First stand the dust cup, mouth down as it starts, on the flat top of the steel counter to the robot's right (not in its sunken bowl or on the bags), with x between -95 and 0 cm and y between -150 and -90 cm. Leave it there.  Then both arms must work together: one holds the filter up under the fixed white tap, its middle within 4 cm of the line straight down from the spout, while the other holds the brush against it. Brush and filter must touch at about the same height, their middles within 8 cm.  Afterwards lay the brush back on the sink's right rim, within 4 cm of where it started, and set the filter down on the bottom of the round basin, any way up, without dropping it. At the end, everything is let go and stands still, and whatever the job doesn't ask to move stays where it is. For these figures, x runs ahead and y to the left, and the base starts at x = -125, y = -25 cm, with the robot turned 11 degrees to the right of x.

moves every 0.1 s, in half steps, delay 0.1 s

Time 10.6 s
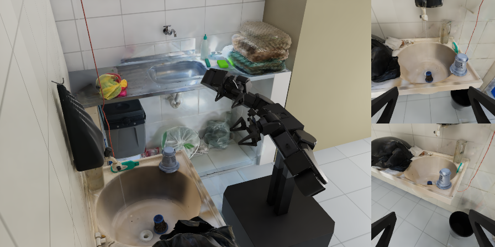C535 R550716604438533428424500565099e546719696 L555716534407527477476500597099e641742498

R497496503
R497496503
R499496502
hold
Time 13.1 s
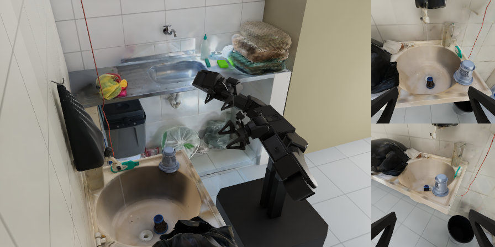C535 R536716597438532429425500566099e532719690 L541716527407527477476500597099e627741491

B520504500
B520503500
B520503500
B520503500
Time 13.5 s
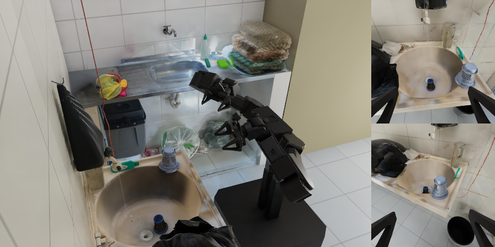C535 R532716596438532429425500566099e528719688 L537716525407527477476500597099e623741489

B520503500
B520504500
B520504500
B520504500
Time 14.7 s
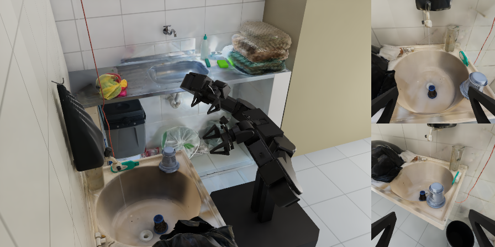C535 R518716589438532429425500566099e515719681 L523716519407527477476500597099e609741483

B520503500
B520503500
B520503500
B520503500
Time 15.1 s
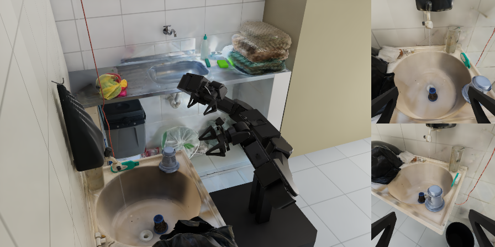C535 R514716587438532429425500566099e510719679 L519716517407527477476500597099e605741481

B520504500
B519504500
B519504500
B519503500
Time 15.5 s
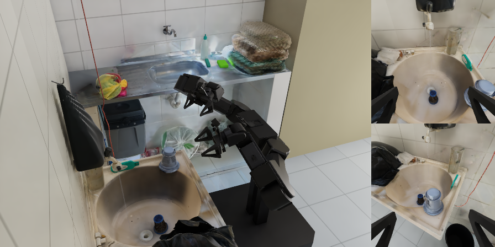C535 R510716585438532429425500566099e506719677 L515716515407527477476500597099e601741479

B520503500
B520503500
B520503500
B520504500
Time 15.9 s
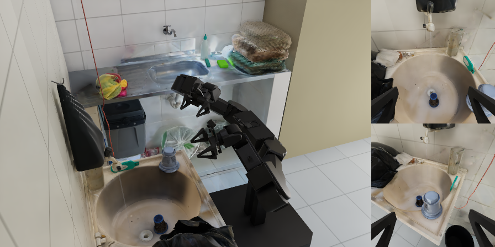C535 R505716583438532429425500566099e501719675 L510716512407527477476500597099e596741476

B520504500
B520504500
B520503500
B520503500
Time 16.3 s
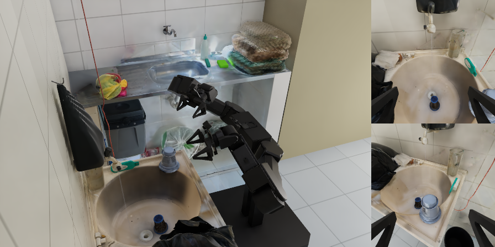C535 R501716581438532429425500566099e497719673 L506716511407527477476500597099e592741474

B519503500
B519503500
B519504500
B520504500
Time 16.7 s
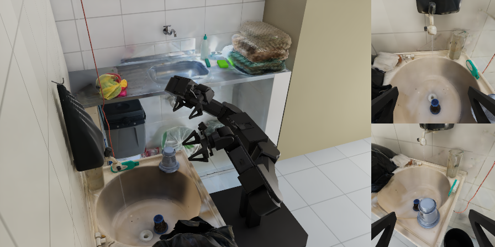C535 R496716579438532429425500566099e492719671 L501716508407527477476500597099e587741472

B520504500
B520503500
B520503500
B515503500
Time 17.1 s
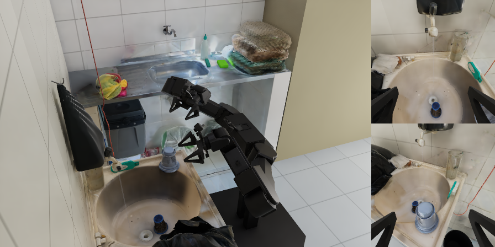C535 R492716577438532429425500566099e489719669 L497716506407527477476500597099e583741470

B510502500
B505502500
hold
hold
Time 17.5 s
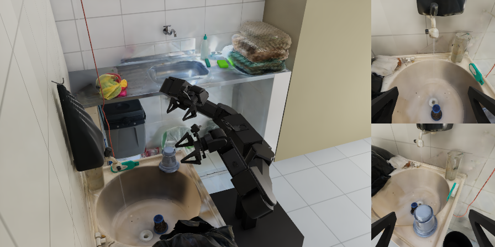C535 R489716575438532429425500566099e485719668 L494716505407527477476500597099e580741469

hold
R497522490513494494500 L496504501503504486500
R496544482523488487500 L493508502504508470500
R489554477524488479500 L489496496505508468500
R486562474525488475500 L486492497505510468500e505454516
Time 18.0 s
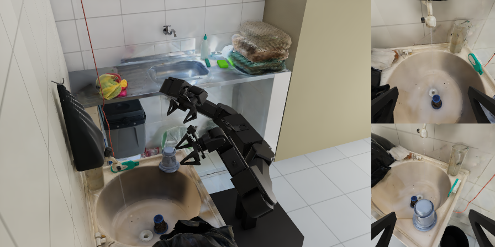C535 R489720573443542430421496562099e485719667 L494719506411542482481502598099e580739469

R491560471525486477500e494508494 L484498497505508466500e506450519
R494556468524484479500e500498494 L489492488502504469500
R485552476527490484500 L486498497505508466500
R488542479523492482500 L484500499504506470500
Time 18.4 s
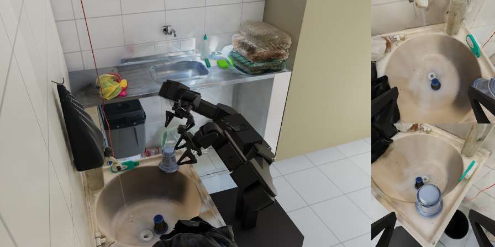C535 R489732569457561434415497553099e483722666 L492720506422561489489504599099e580733472

R491534482515494488500 L490490492499500483500
R498536480514492490500e503490491 L493494496501502484500e509456522
R498542482515492486500e507486492 L494500498502504482500e509456524
R489528488513498492500 L491492495498500487500
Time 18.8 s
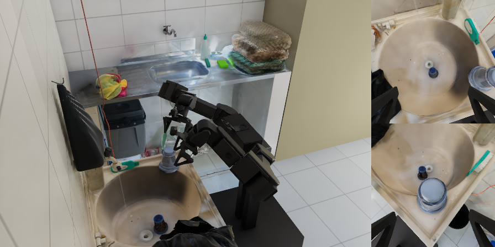C535 R488738566467572439412499547099e483722664 L491722507435575495495502600099e582724476

R495510490508496494500 L492492497499502489500
R501514490508494496500 L494496500501502490500
R503510491506496496500e510482495 L492496497502504482500
R504508493e513478498 L491500501502508469500
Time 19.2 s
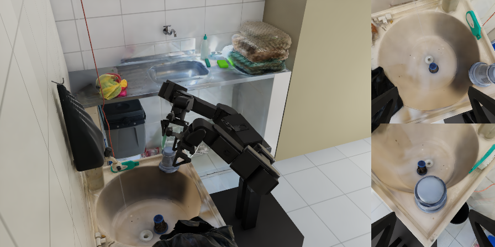C535 R486743564473578444410500544099e483721664 L490723507444583498499502600099e582716481

R497496497 L485494493499504466500e494404580
R501496498 L484494490499504466500
L489492484498498482500
L493488478494492498500
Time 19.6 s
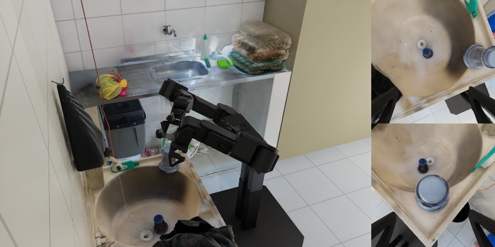C535 R486743564473579445410500544099e485718664 L488725508466594504507499600099e581702493

L501490492
L502492494
L502494494
L502494494
L502494494
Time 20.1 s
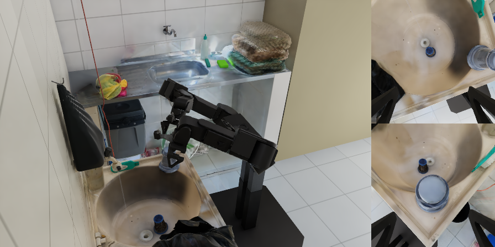C535 R486743564473579445410500544099e485718664 L487725507467594502506500600099e580699496

L501494498
L501496498
hold
hold
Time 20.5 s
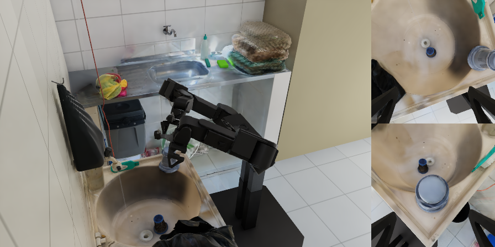C535 R486743564473579445410500544099e484719663 L487724506466594502505500600099e580699496

hold
R492522480
R486542466
R486546468
R483546475
R480532478498504499500
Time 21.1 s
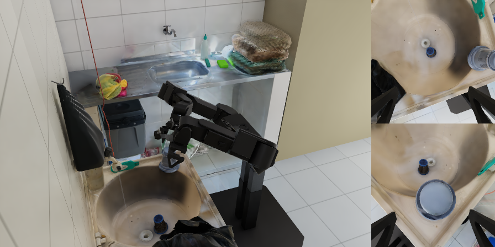C535 R486749559473579445410499543099e483720659 L487724506466594502505500600099e580699496

R484532478
R489530482
R490524486
R487518489
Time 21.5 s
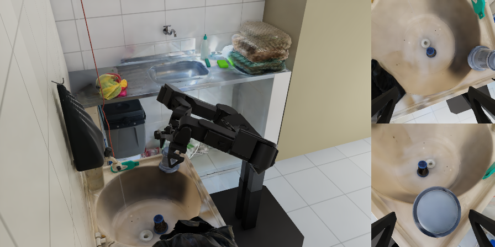C535 R483754555472578444410499543099e481723656 L487724506466594502505500600099e580699496

R489518490
R489520490
R491520490
R491518490
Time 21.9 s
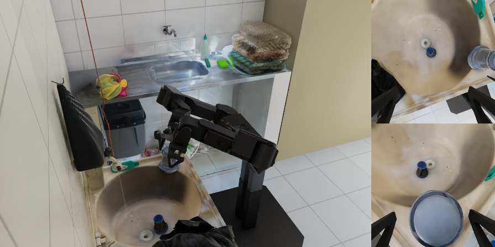C535 R482756554472578444410499544099e480724654 L487724506466594502505500600099e580699496

R492514493
R493510496501502498460
R492508497501502498460
R494506498501502498460
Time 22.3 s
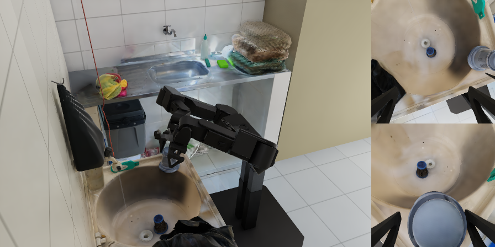C535 R482757553472578444410499544077e480725653 L487724506466594502505500600099e580699496

R494506498501500498460
R495506496501500498460
R494506498501502498460
R498506499
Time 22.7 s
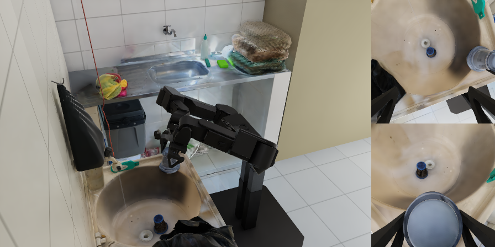C535 R481757552472578444410499544068e480725653 L487724506466594502505500600099e580699496

R500506500
R500506500
R500504500
R500504500
R500504500
R500504500
R500504500
R500504500
R500504500
R500504500
R500504500
R502504501
R497476508 L498498499500502494500
R496446513 L498494499501504490500
R494442513 L495494496496498492500
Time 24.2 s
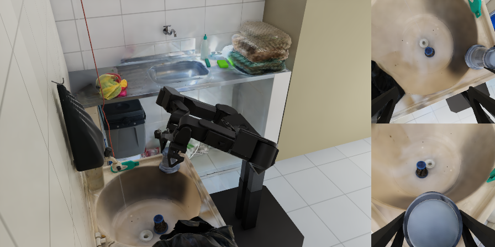C535 R481757553474580446410500544068e480725653 L488724507467594504508498600099e580698497

R487432532494508506490 L493498502496498494500
R478424552492514506490 L497504503
R480430548491512508490 L497502503
R480442552493512508490 L497502508
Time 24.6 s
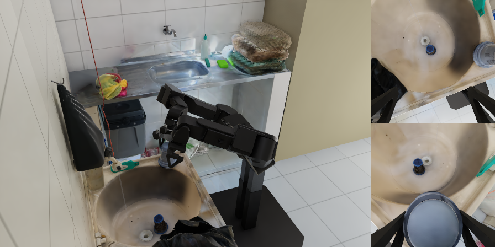C535 R478752558472581448412501548068e481722657 L488723505470595503506499600099e580695501

R481456563496512507490 L497502508497502495500
R478456571493514508490 L498502506
R476458576493516508490
R481464576497514508490
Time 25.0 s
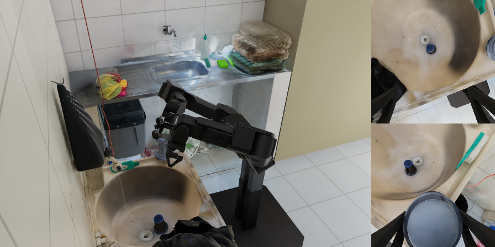C535 R474749566468580450417502555068e483721665 L487723506471596502507500600099e579694503

R481464576497514508490e537476572
R476464578496516507490e538474574 L500504500501502496500
R486466552495512509490 L500500500
R488468553495512509490
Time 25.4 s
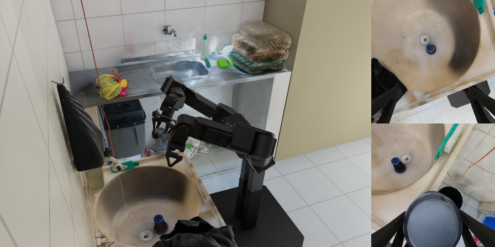C535 R468747580463580454423501564068e488720677 L487723506471596502507500600099e579694503

R490468560500510506490
R478460579497516508490 L501506498
R483460556493512508490 L500504500
R488466555496510507490 L500502500500500494500
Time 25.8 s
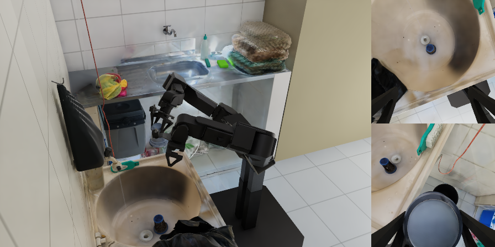C535 R465747589460581457428501570068e490720684 L487723506471596502507500600099e579694503

R488468559497510508490e537476553 L500506500
R489464551497510508490e537472546 L500498500
R487452557495512509490
R483458564496514507490
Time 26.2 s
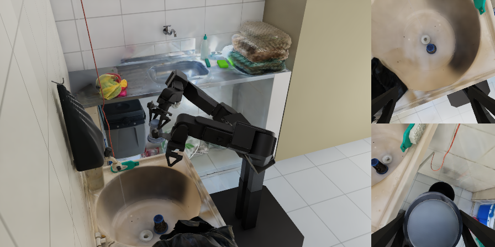C535 R461747599457581461434501575068e495719692 L487722506472596502507500600099e579693503

R478458579495518509490 L499508502499502496500
R487464552495510509490 L499506502500502494500
R489466551496510507490 L499504502500502494500
R487466563498512506490e542482546 L501508504500502494500
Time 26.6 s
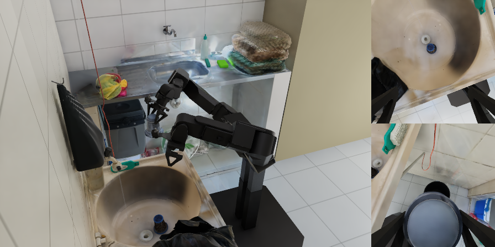C535 R457745609453580464440501580068e498719699 L487722506472596502507500600099e579692503

R488462555496510507490e544478540 L499502502
R488456553493512508490 L499504502
R483462562496514507490 L499506502
R473466582496518507490 L499512502500502494500
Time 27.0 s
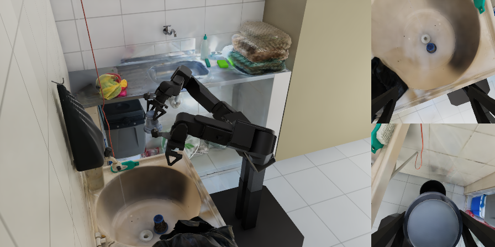C535 R455745618451581468445499584068e503718704 L487721506473596502507500600099e578690503

R480462559493514508490 L499508502502502494500
R485462552494514506490 L499506502500502494500
R484462560496514507490e538486532 L499510504500504494500
R485458550493512508490e539484530 L499504504
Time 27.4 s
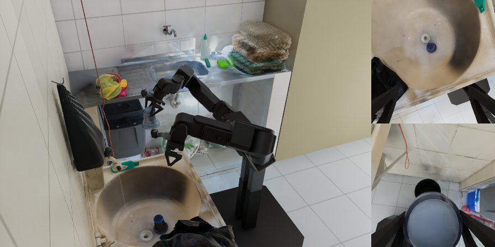C535 R451744628448581473452498588068e506719709 L487722506474597502508501600099e578690503

R483460562492514506490 L499504502
R483464564496514505490 L499506502502502494500
R474458582493520508490 L499512502500502494500
R485462556491514508490 L499508502502502494500
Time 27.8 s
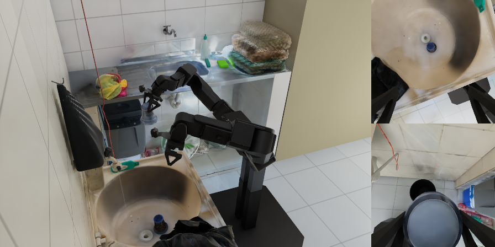C535 R447743636446581477458498591068e510719712 L487721506474597502508501600099e578689503

R487468557493514508490e535496529 L499508502502502494500
R487466563496512507490e538494525 L501506504500502494500
R485462582496518507490 L501512504500502494500
R490466560492514506490 L501506503500502494500
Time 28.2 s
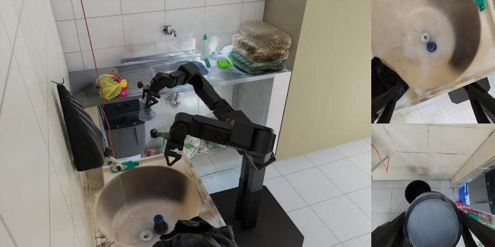C535 R443742648444581483467498595068e515719716 L487722506475597502509501600099e577689503

R492474556494514506490 L501506504500502494500
R494470563496514507490 L499510502502502494500
R494466551493510508490 L499504502
R495470559491514508490 L499506502502502494500
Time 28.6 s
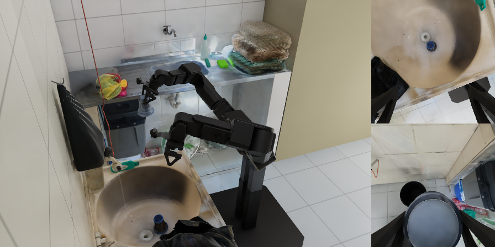C535 R441743657443581487475497597068e517721720 L487721506476597501509501600099e577688503

R493472571496516507490 L501504504500502494500
R490470581493518508490 L501510504500502494500
R496470556492512506490 L501506503
R496468556493512508490 L499508502
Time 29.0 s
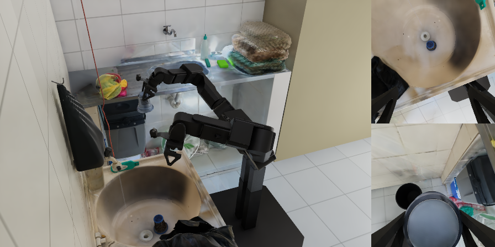C535 R439743669441581492485499599068e521724724 L487721506477597502509501600099e577687502

R494472568497516508490 L499514502500502494500
R495474558494514506490 L499508502502502494500
R495476558491512508490 L499508502502502494500
R497472566496514507490 L499506502500502494500
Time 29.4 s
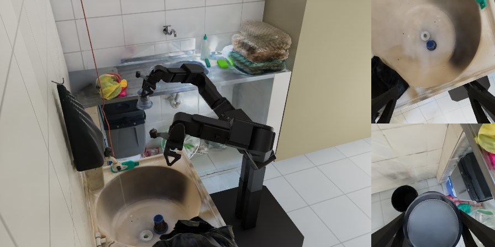C535 R437743678441581497492498600068e523727726 L487722506478597502509501600099e576687502

R492472586493520508490 L501510503500502494500
R495476559491514508490 L501506503
R496480556494512506490 L501504504502502494500
R495474564496514505490 L501508504502502494500
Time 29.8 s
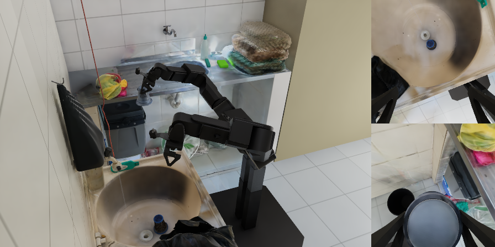C535 R436744689440580502501498600068e525729729 L487722506478598501510501600099e576686502

R497472554494512506490e510518514 L499504502
R496478562493514508490e513526517 L499506502500502494500
R495484566494514506490 L499506504500502494500
R492482582494520506490 L501512503500502494500
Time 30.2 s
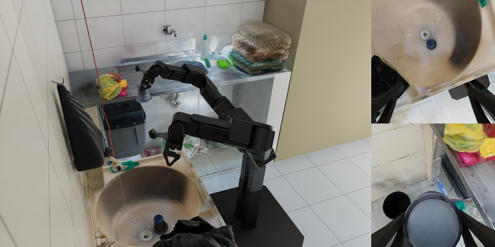C535 R434742699440580507508497600068e526732730 L487722506479598502510500600099e576685502

R497486558494514506490 L501506504500502494500
R497488560494514504490 L501506504500502494500
R497484566497514503490 L501508504500502494500
R497482554496512505490 L501506504502502494500
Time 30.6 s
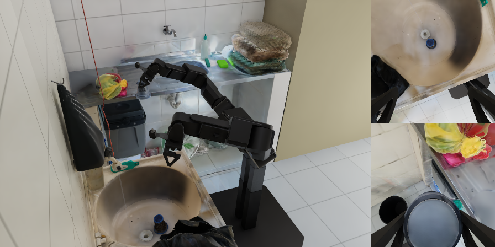C535 R433743708440579511516498599068e527733731 L487722506480598501510501600099e575684502

R497488558494514506490 L499506504500502494500
R497486573496516505490 L499506504500504494500
R493484584496520505490 L501510503500502494500
R497490558494514504490 L499506502
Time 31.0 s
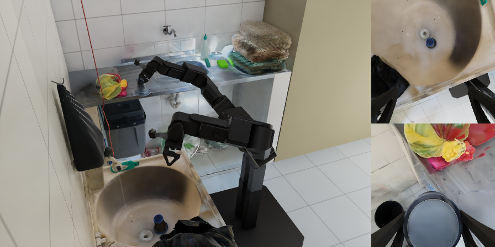C535 R431742720442579517525497597068e528733732 L487721506481598502511501599099e575684502

R497492558494514504490 L499506502500502494500
R497492573494516504490 L499510502500502494500
R497488560496514505490 L501504503
R499492554497512503490 L501506503500502494500
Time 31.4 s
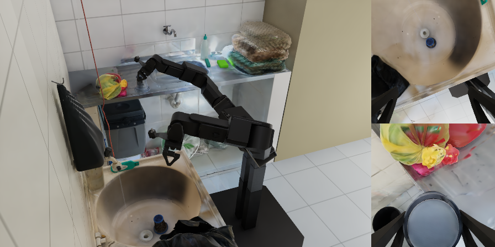C535 R429743730442579521533499594068e528733732 L487721506481598502511500599099e575683502

R498500563497514503490 L501512503500502494500
R498496556496514505490 L500508500500502494500
R499504559497512503490 L499510502500502494500
R500502555497510501490 L499512502500502494500
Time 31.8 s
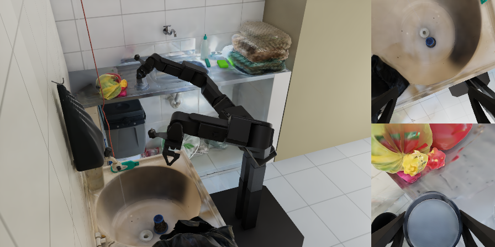C535 R427744739444579525540499592068e527732732 L487722506482598502511500599099e574682502

R504496546495510503490 L502506501
R501510547497510503490 L502506501500502494500
R498516550499510504490 L502512501500502494500
R506512540496508501490 L500506500500502494500
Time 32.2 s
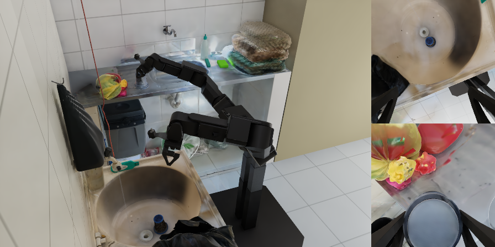C535 R426746746445578529544498590068e527732732 L487722506483599502512500599099e574682502

R506504538494508504490e506512508
R506510532495504503490e506516508 L500504500
R506512534496506505490 L502506501
R508512532496506507490 L503508499
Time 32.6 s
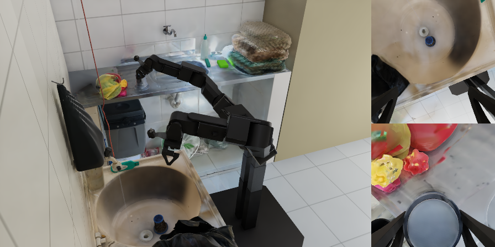C535 R426750751447579531547497588068e526733732 L486721507484599502512500599099e574681502

R508512526494504504490 L503510499
R508504520494504504490 L502510501
R508504515496504505490 L502510501
R507506511496502505490 L501508498
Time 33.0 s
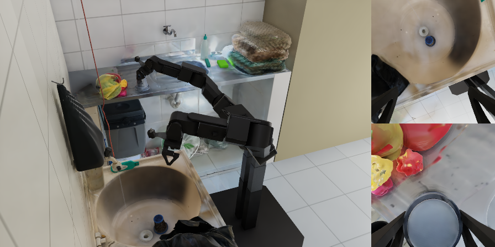C535 R426753754447579531548498588068e526734733 L487722507484599502512500599099e574681502

R507512511 L501504498
R507512511
R508508509
R508504507
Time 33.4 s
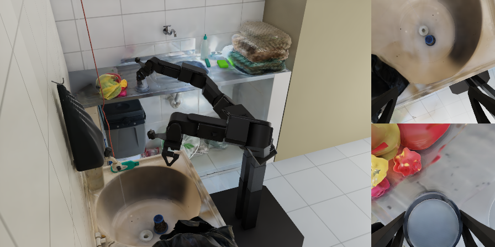C535 R426755755446579531549499587068e527734733 L487722507485599502512500599099e573681501

R508502507
R509502505
R509502505
R507502504
R507502504
R506500506
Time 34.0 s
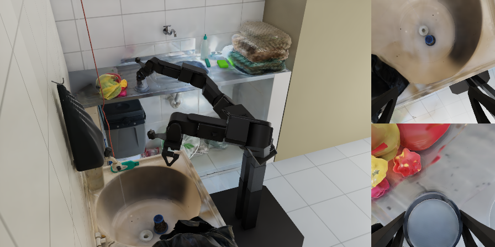C535 R426756755446578531549499587068e527735733 L487722507485599502512500599099e573681501

R507500504
R506500506
R504500506
R503500503
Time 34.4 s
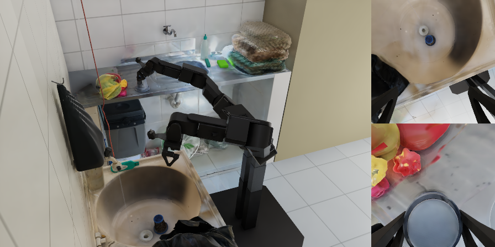C535 R426756755445578530549500587068e528735733 L487722507485599502512500599099e573681501

R503498503
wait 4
R501500503501500498533
R499500502500500500533
R497498501500500500529
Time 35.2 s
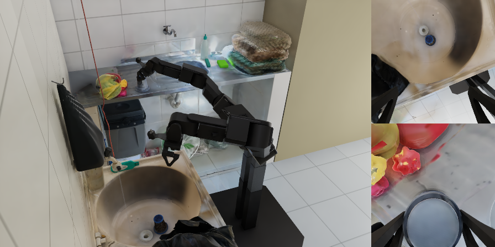C535 R427757756446579530549501587080e528735733 L487722506485599502512500599099e573681501

R492486493501498503510
R489482490
R491484490
R491486490
